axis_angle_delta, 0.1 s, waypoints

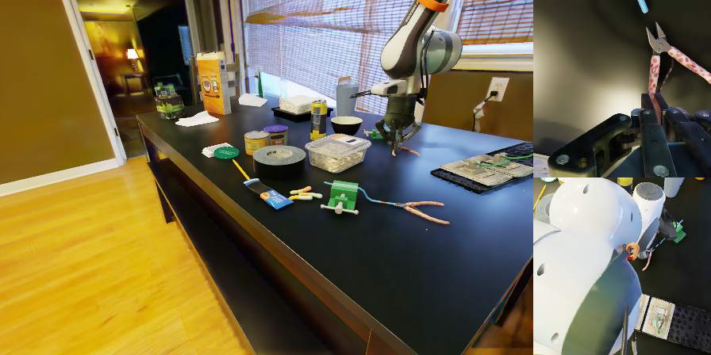R 526 -270 22, -4 3 -100, -95 -32 3, 6. Camera 165 514 327, 71 -54 -45, -62 -78 -5

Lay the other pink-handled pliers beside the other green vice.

position: -0.1 0.1 0.2; rotation: -0.48 -0.44 0.76 0.4; gripper: 0.0
